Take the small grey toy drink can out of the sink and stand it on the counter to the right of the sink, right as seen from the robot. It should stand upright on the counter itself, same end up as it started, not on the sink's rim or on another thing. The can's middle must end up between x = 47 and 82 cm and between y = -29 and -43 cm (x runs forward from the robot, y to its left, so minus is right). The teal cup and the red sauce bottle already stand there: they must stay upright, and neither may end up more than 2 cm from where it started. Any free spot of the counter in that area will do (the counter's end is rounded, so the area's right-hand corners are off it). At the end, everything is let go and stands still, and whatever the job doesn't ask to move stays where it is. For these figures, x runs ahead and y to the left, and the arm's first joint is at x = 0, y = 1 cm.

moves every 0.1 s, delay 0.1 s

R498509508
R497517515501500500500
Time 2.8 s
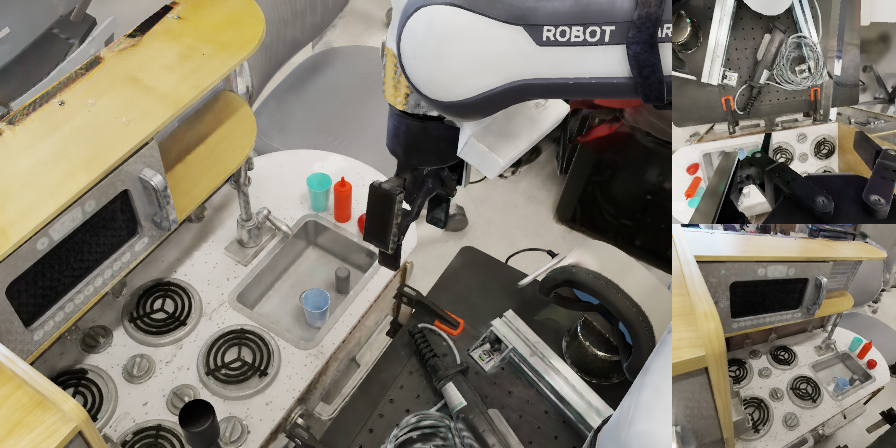C551 R521650362498596474440478423088e610557301

R494528525502500500500
R494535532503499500500
R495538536503499499500
R496539539504499499492
R496539540504499498492
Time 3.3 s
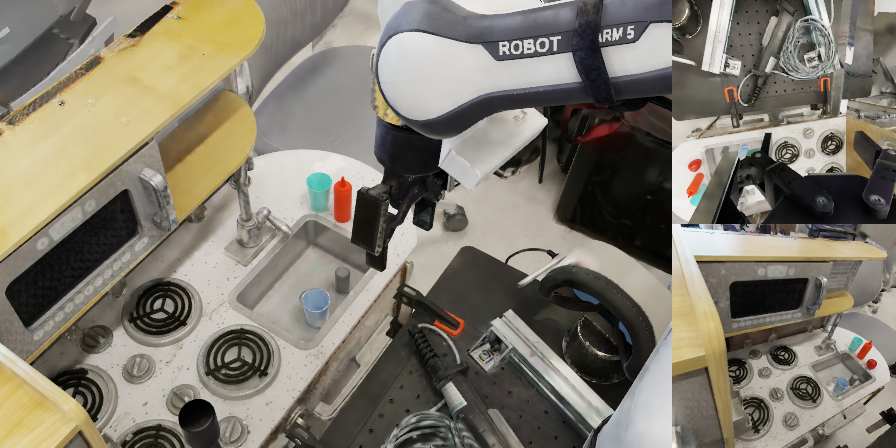C551 R518660369496597476439479423087e603554307

R496539540504498498494
R498528531503498499500
R497527532503498499495
R495527536503498499495
R494531540504498499495
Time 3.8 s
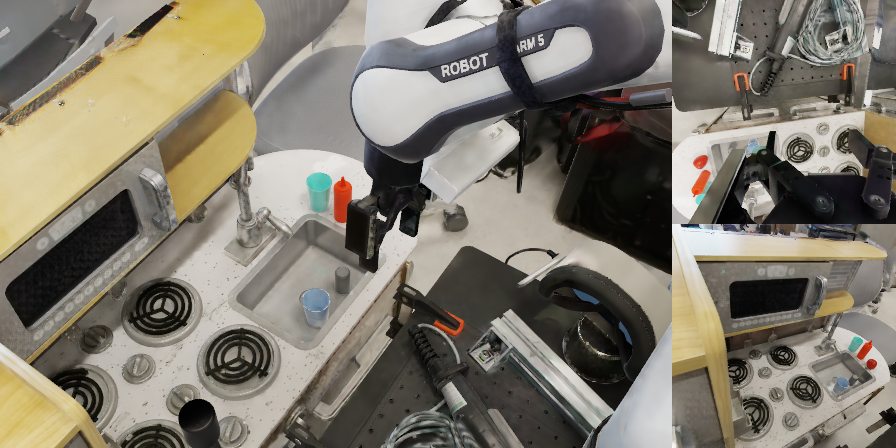C551 R516673378497598479439482423077e591550316

R496524534503498499500
R496527535503498498500
R494529537503498499500
R493532540504499499500
R495525533
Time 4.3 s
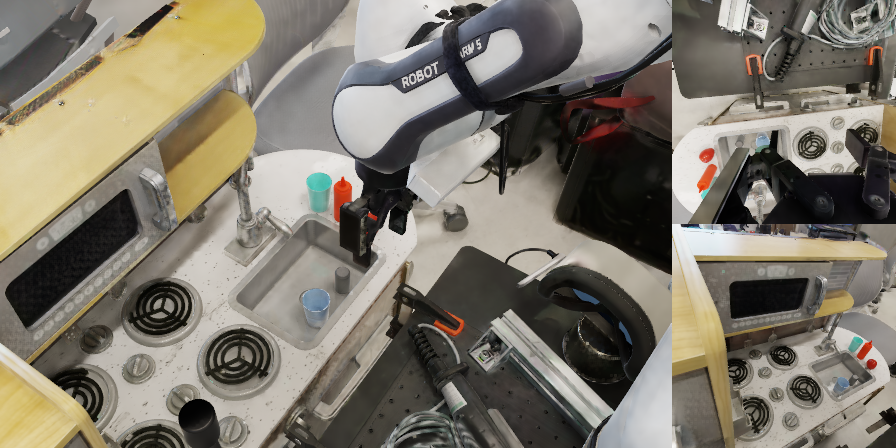C551 R515682387498598482440485422075e582550325

R494528533502499499492
R492529535502499500492
R490533539503499500494
R492526532
R491528533
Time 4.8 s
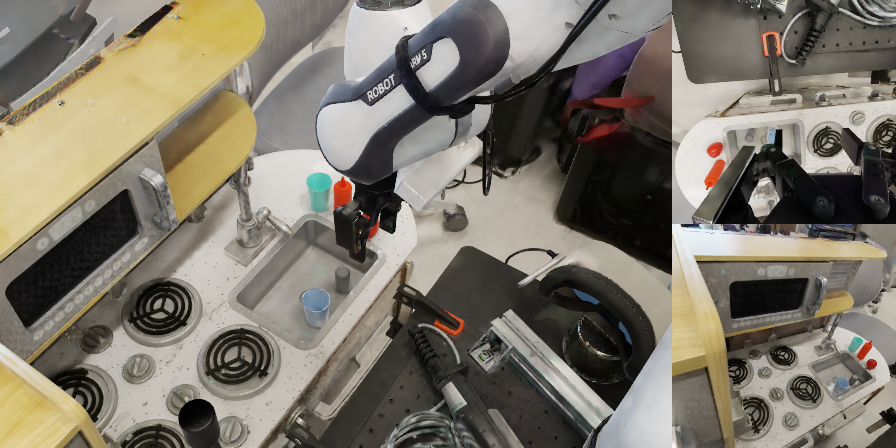C551 R513694398500599486440489421067e569552335

R490530535502499501500
R489533539503499502500
R492527532
R492529533502500501492
R490530534502500501492
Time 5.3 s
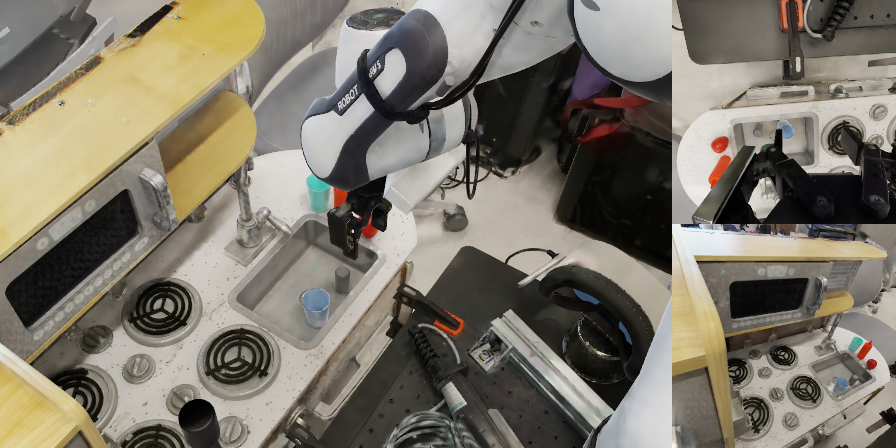C551 R511703406500599489440491420067e559556344

R488533538503500501494
R490527531
R489529532502499501500
R488531533502499501500
R486534538503499502500
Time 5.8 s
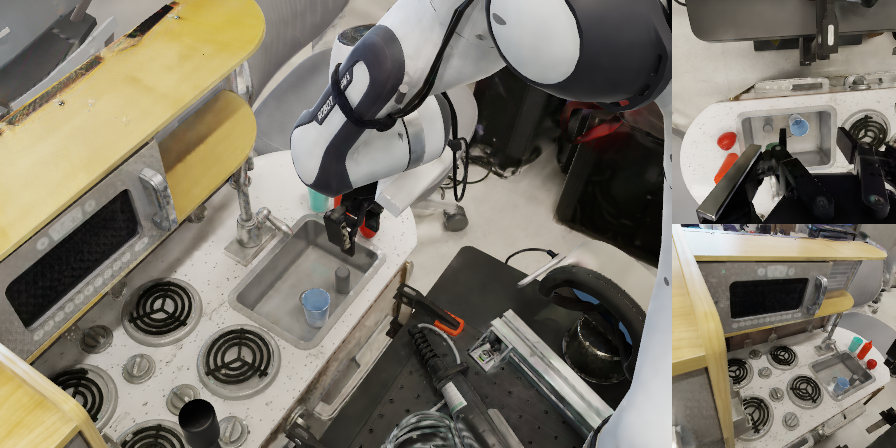C551 R509714417501600492440494420058e549564353

R488527531502499502500
R489530531503499501492
R488533532503499501492
R487536536503500502494
R488529529502500502500
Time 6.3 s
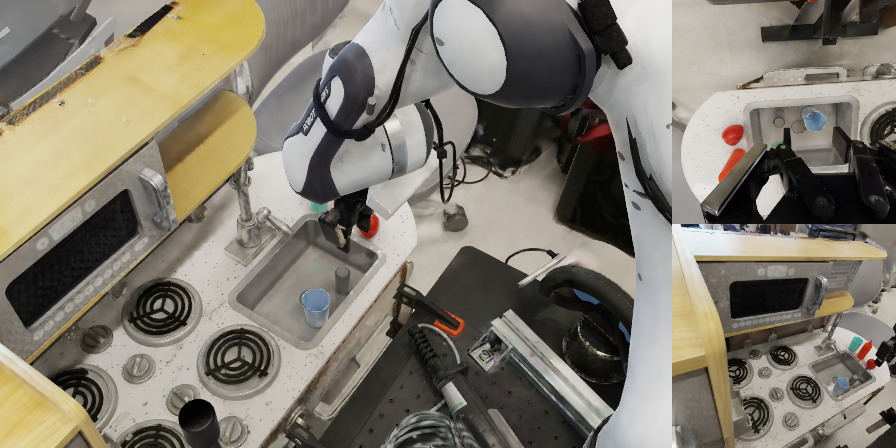C551 R508724425502600495440497420050e543572361

R489533528502500502496
R489536527503499502500
R488541528503499502500
R490533523503499502500
R491535520502500502500
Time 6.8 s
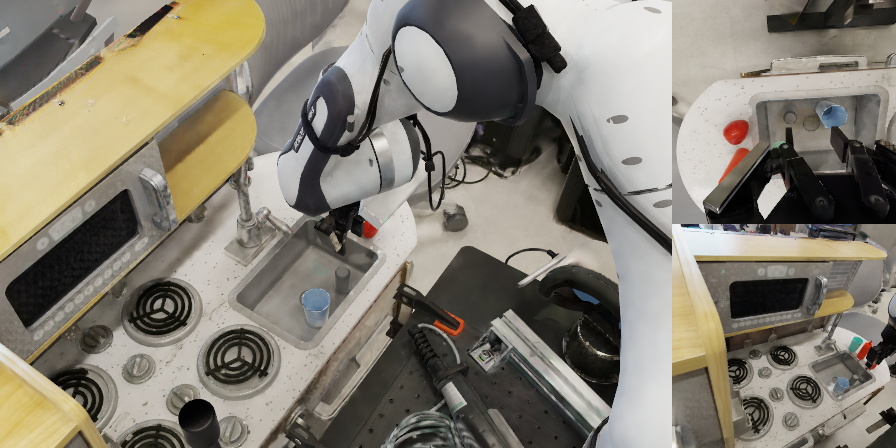C551 R506736433502600497441499420046e538582368

R491535518502500502500
R491534516501500503500
R492531515501500503500
R493524514501499503500
R493520512
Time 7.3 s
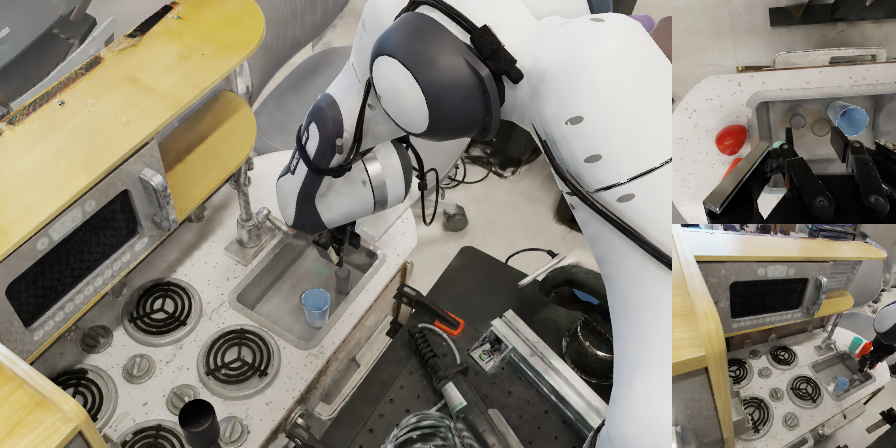C551 R505750436502600499440500420046e534593374

R493516510
R493513509
R493512508
R494511508
R494510508
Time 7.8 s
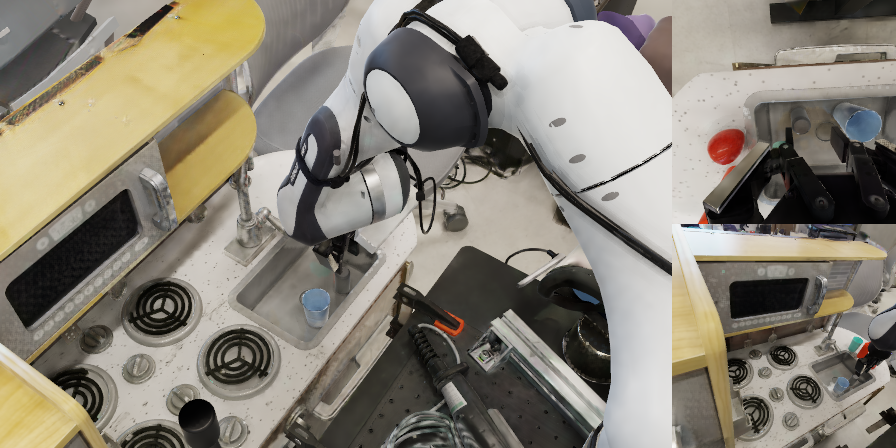C551 R504755437502600499441500419046e533599377

R495510507
R495508507
R495505507
R495502507
R494501507
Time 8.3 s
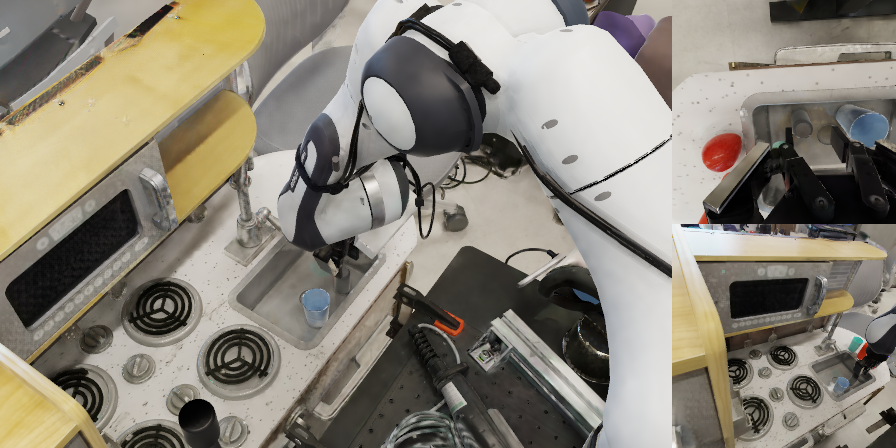C551 R504758438502600499441500419046e532601378

R494500507
R496500506
R498500504
hold
hold
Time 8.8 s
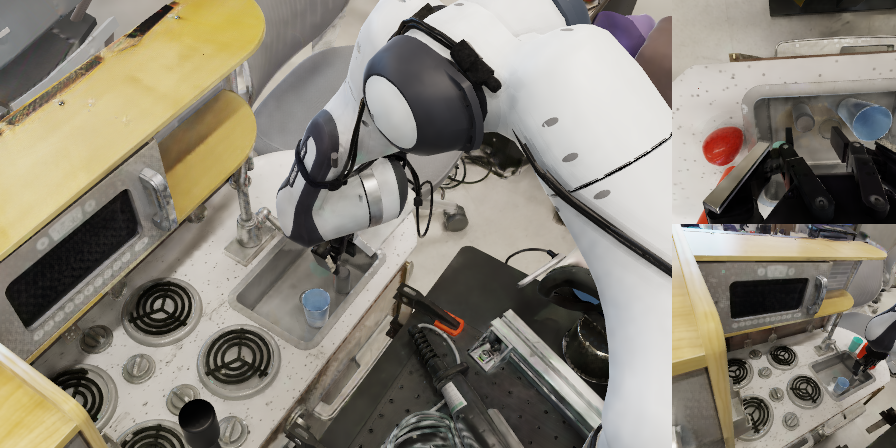C551 R503758439500600499441500419046e533602379

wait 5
R501508501
R501516502
R500523504
R499526505
R498524505
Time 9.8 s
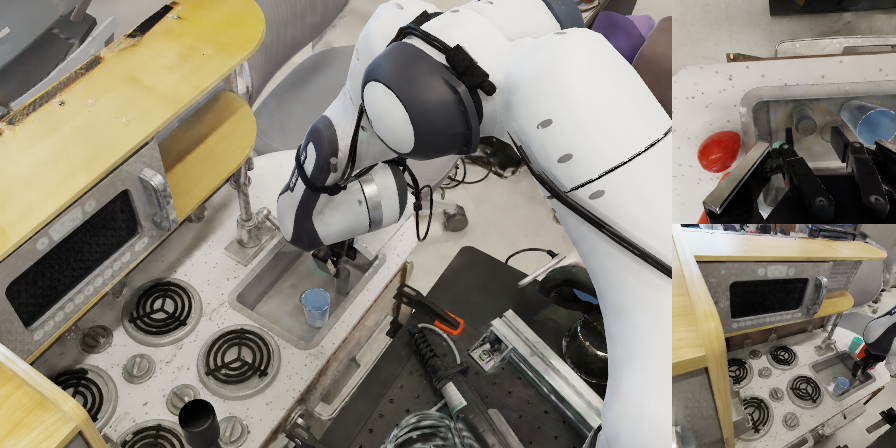C551 R503762439500600499441500419046e532605380

R498520505
R498516504
R499513503
R499511502
R499508501
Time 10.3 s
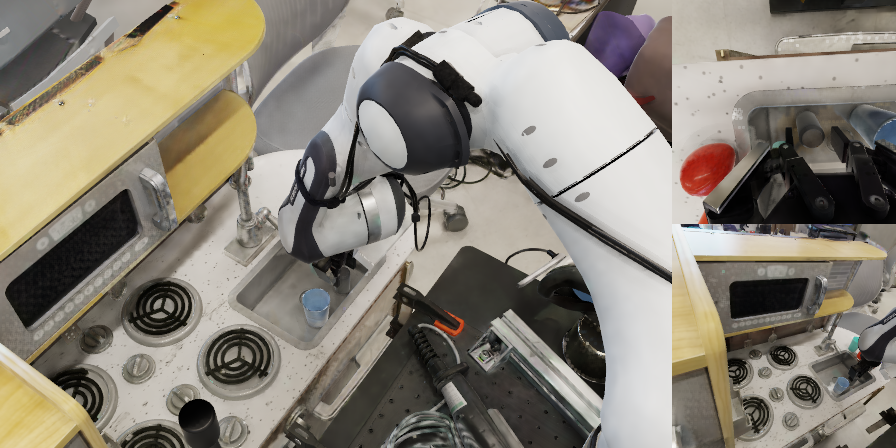C551 R503769440500600500441500419046e532611381

R500507500
R501507498
R501506499
R501504499500501500460
R500502500500501500460
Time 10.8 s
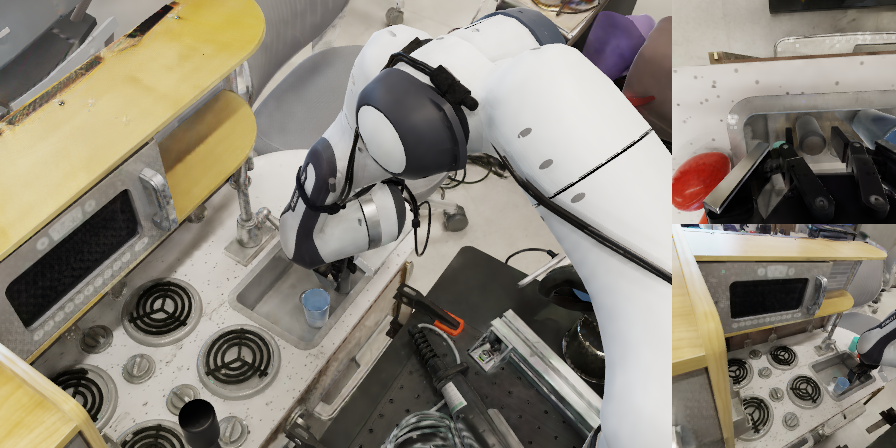C551 R504771439500600500441500419045e532613382

R499500501500501500460
R499500501500500500467
R499500501500500500473
R500500500500500500473
R500500500500500500473
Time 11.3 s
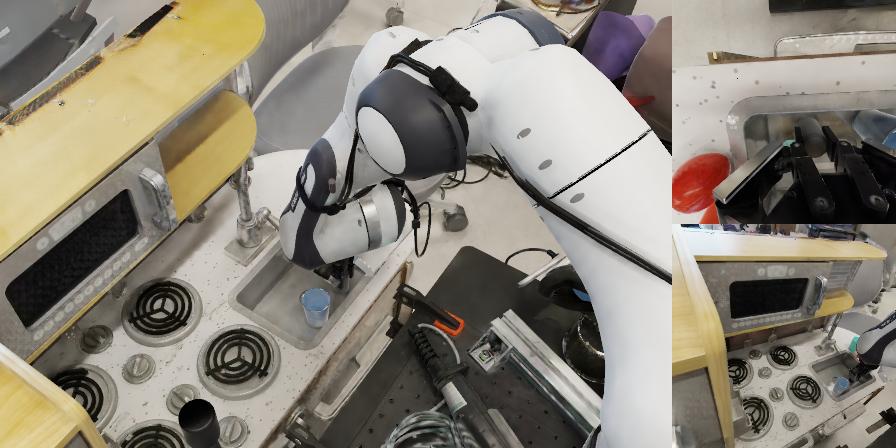C551 R503772440500600500441500419027e532612382

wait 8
R501489499
R502478497
R504458494
R507440489
R511425485
R514417480
R517414480498500498490
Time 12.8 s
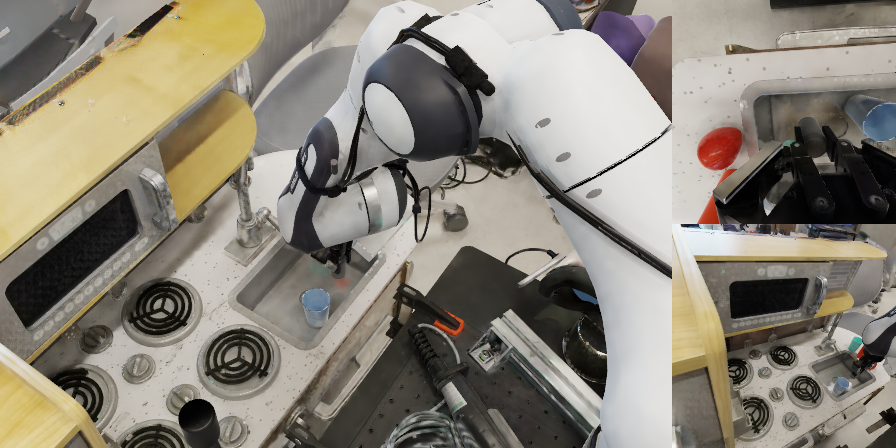C551 R502760441498600502440500420027e534604380

R519415480498499497490
R529430489498499497490
R538446497498499497490
R541463501498499497490
R544478507497498497490
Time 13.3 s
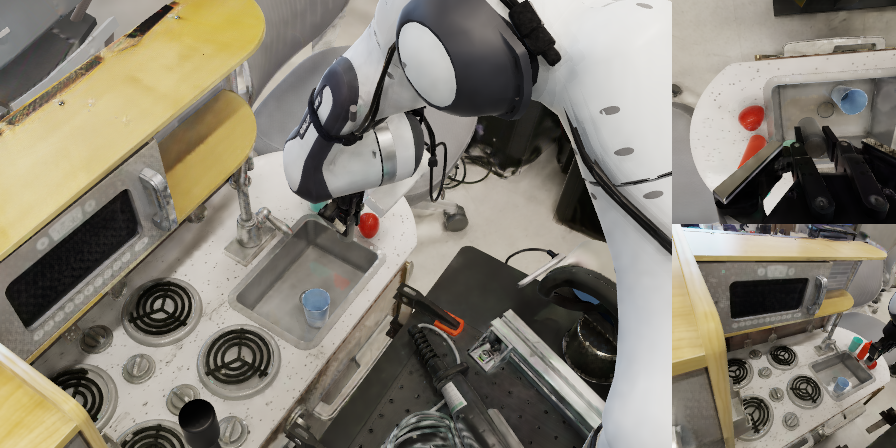C551 R507736442498600502439500420027e540585373

R545488513497498497490
R543492516498498498490
R540501519498498498490
R536510521498498498490
R530515521498497498490
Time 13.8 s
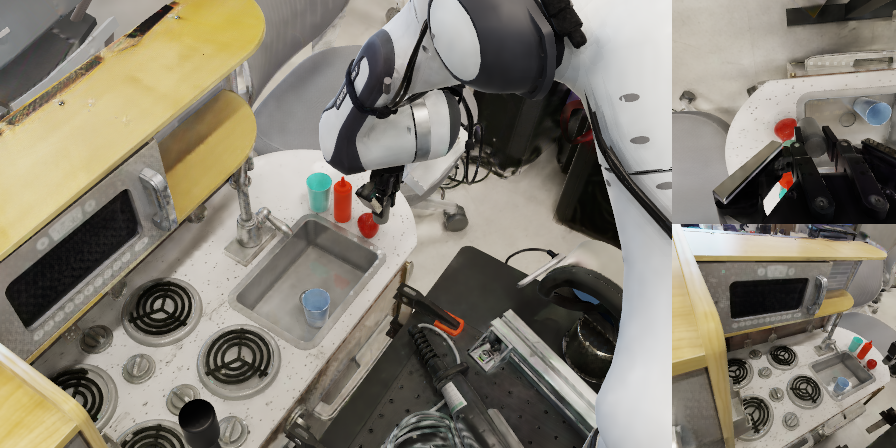C551 R522733450498600501439500421027e546583376

R519529517498497498490
R509538513498497499490
R502541510499497499490
R499534508
R499529506
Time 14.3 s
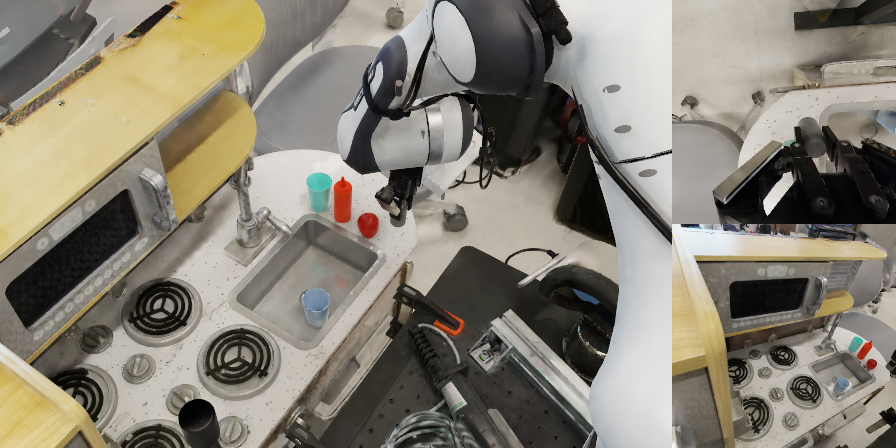C551 R528742454499600500439499420027e548589382

R499523504
R499518503
R500515503
R500512503
R501508503
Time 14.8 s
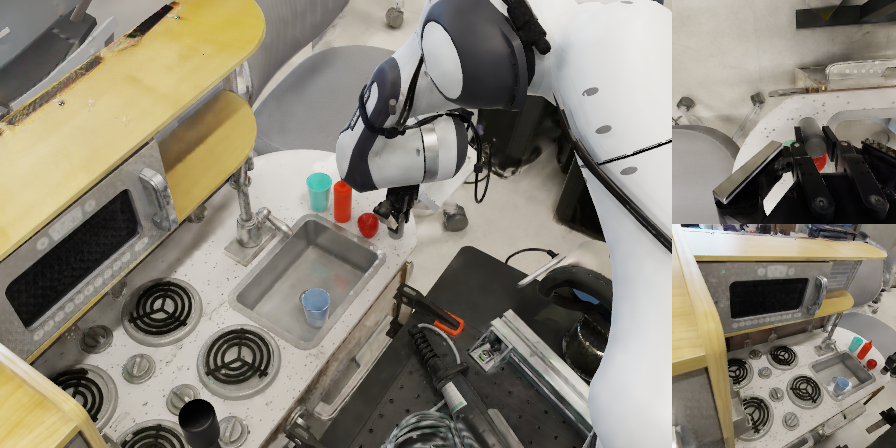C551 R528751455500600500440500420027e547597385

R501507501
R502507499
R502507497
R502508497
R502505497
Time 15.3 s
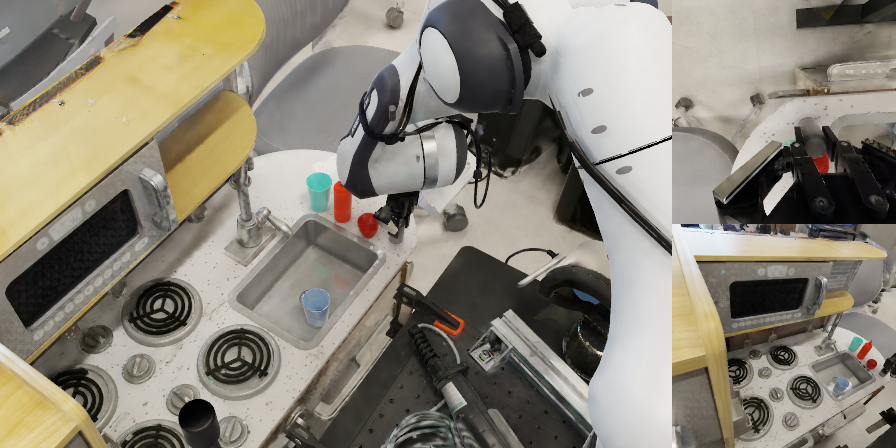C551 R528754455500600500440500420027e547599386

R502503499
hold
hold
R501500499500499500521
R501500499500499500521
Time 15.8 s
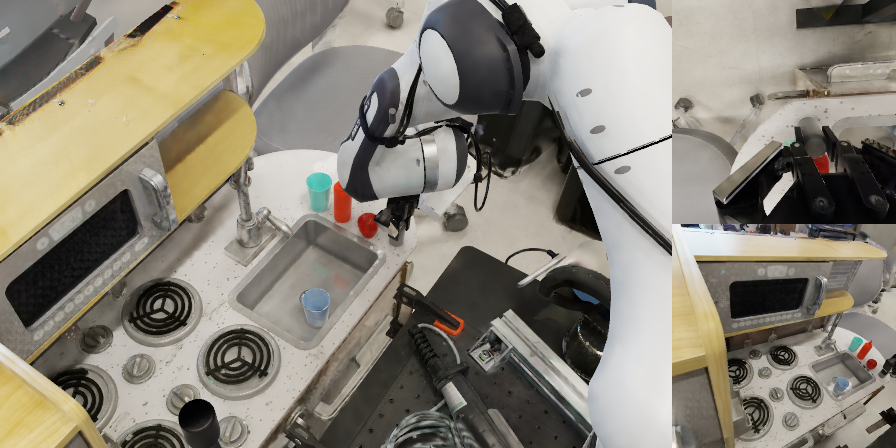C551 R528755454500600500440500420027e547600387

R501500499500499500521
R501500499500499500513
hold
hold
hold
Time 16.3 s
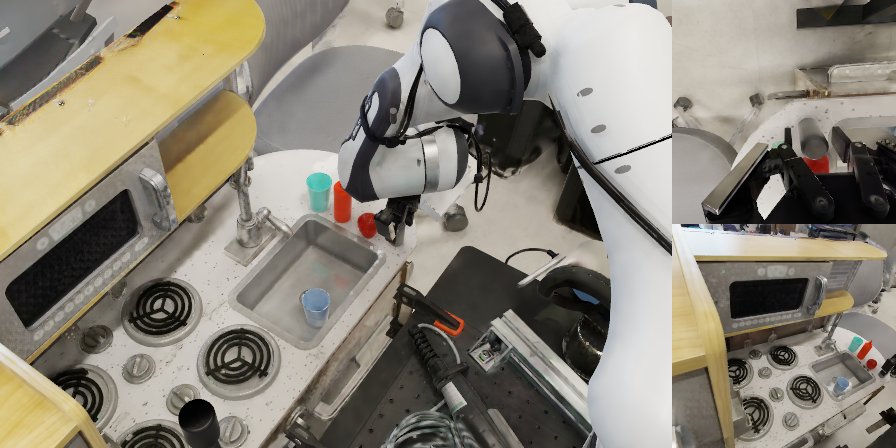C551 R529755454499600500441500419048e547599387

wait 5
R501491498
R502483497
R503467494
R504453491
R505441489
R506435486
R506439485498501498500
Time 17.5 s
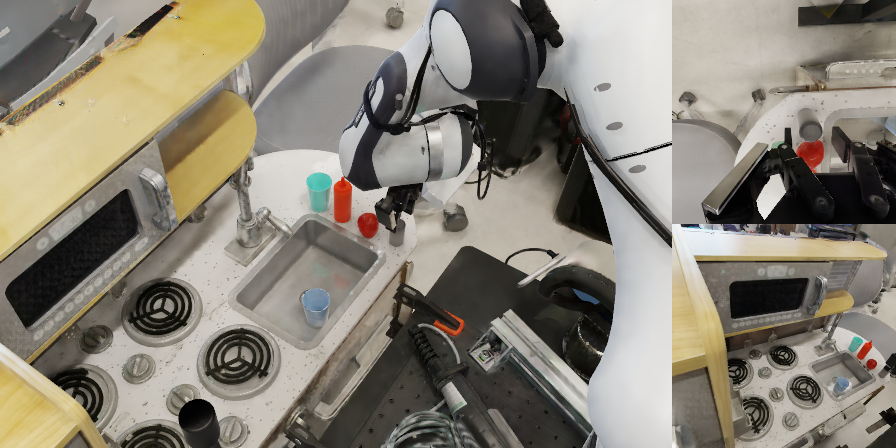C551 R528746455498600502442501419048e549593384

R505446486497501498500
R504463486497502498500
R503477488498502498500
R503488489498502498500
R503494491498502498500
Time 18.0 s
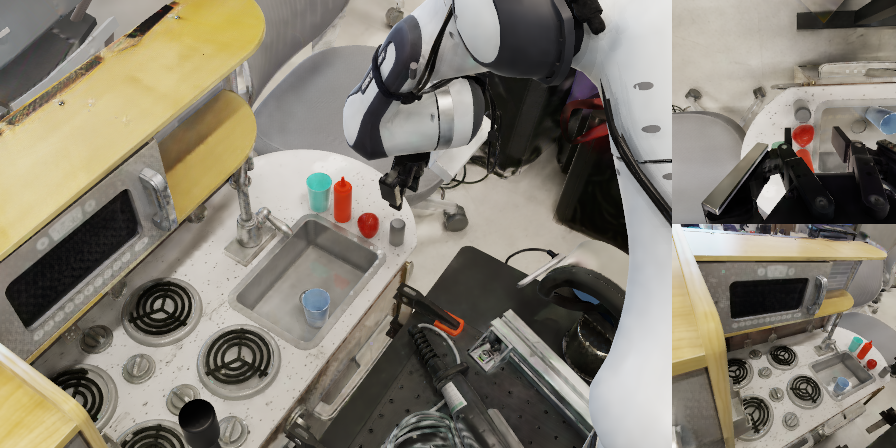C551 R529732453498600501443500418048e551582377

R503495492498503498500
R502494494498503498500
R501493495
R500494497
R500495498
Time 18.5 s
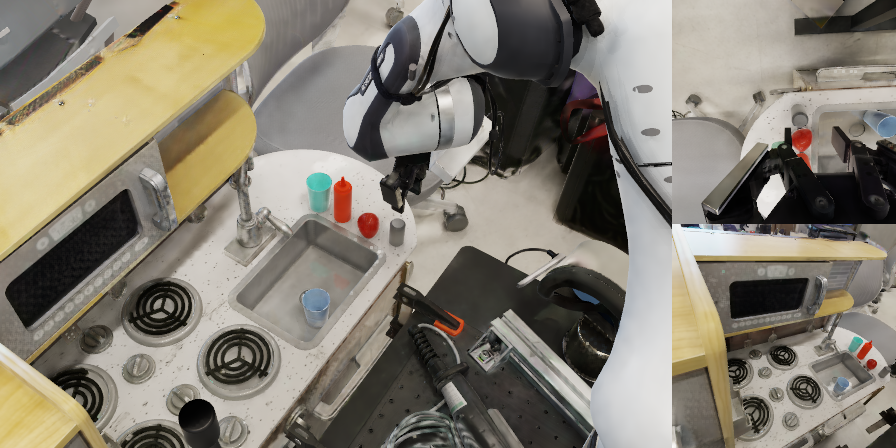C551 R530732452500600500441500419048e551581376

R500498499
hold
hold
hold
hold
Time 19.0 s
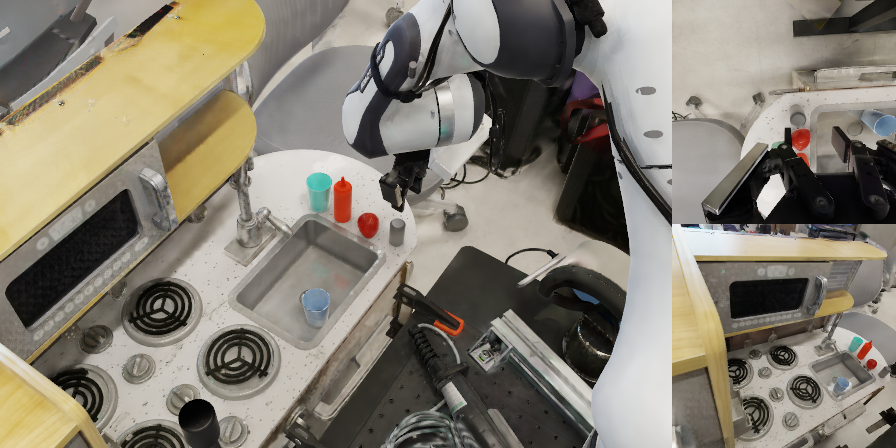C551 R530730451500600499440500420048e551580375

hold
hold
hold
hold
hold
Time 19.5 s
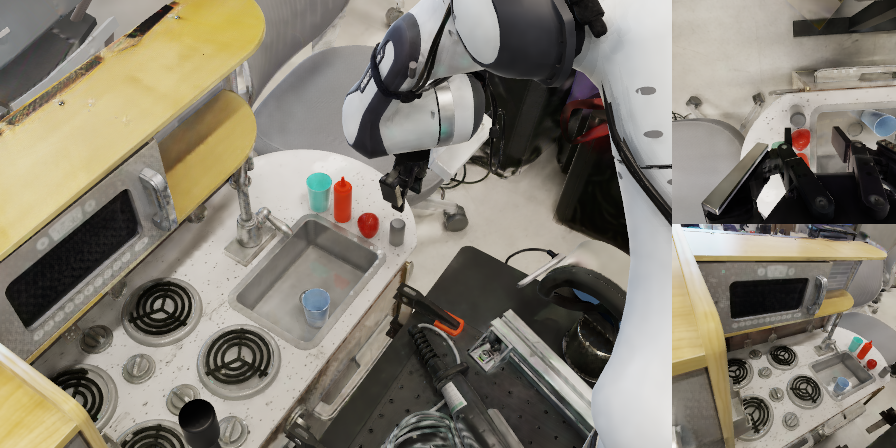C551 R530730451500600499440500420048e551580375

hold
hold
hold
hold
hold
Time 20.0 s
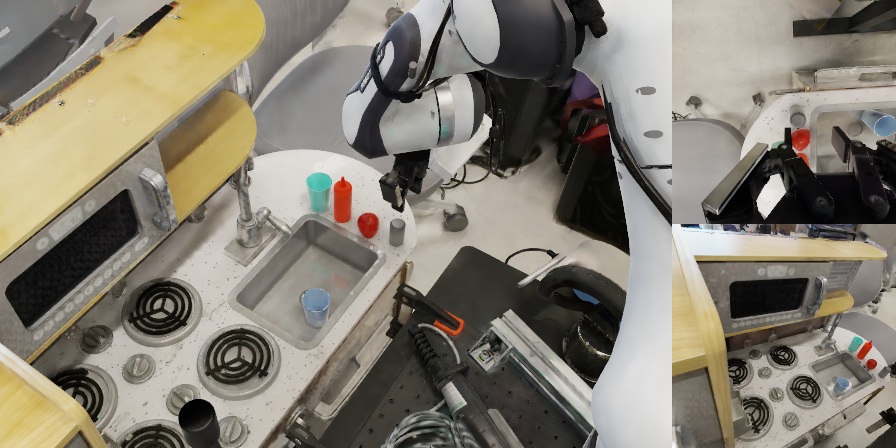C551 R530730451500600499440500420048e551580375

hold
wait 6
R500501502
done
